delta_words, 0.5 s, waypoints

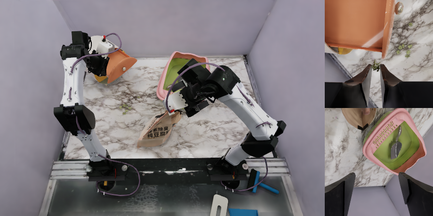R 103 625 402, -31 90 29, -50 -41 76, 80. L -308 689 597, 27 81 52, 81 10 -58, 17. Camera 951, -1 87 49, 100 2 0

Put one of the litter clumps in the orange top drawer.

R right 0 tipaway 0 open 1 L right 15 down 30 away 90 tipaway 1 ccw 2 tipright 3 close 17
